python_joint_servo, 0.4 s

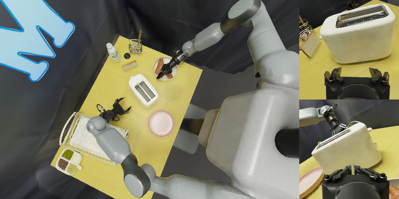R joints 3 25 -98 76 100 32 -53, 430 -208 96, 39 89 -25, 77 -46 -43, 9. L joints 0 -68 39 -40 -13 -29 75, 559 55 95, -18 -70 -69, -87 44 -22, 79. Camera 364 87 953, 6 -14 -99, -91 -41 0
right.servo_j([0.049, 0.429, -1.702, 1.334, 1.752, 0.551, -0.925])
right.gripper.move(0.009)
left.servo_j([0.003, -1.184, 0.678, -0.694, -0.235, -0.503, 1.316])
left.gripper.move(0.079)

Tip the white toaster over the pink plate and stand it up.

right.servo_j([-0.014, 0.517, -1.648, 1.231, 1.729, 0.588, -0.962])
right.gripper.move(0.000)
left.servo_j([0.020, -1.236, 0.681, -0.624, -0.246, -0.529, 1.320])
left.gripper.move(0.080)
